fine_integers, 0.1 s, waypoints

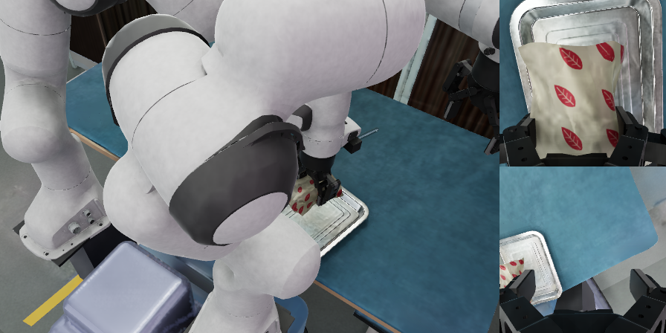R 338 -469 399, 0 -1 -100, -49 -87 0, 85. L 305 -224 99, 0 0 -100, -35 -93 1, 60. Camera -306 -473 909, 55 38 -75, 57 -82 0
33753,-46879,39887,30331,-7983,4,8475,30532,-22407,9918,30853,-5660,-58,6039

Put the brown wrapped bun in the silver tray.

33802,-46966,39987,30293,-8153,28,8468,30149,-24109,6988,31207,-3883,-28,2208
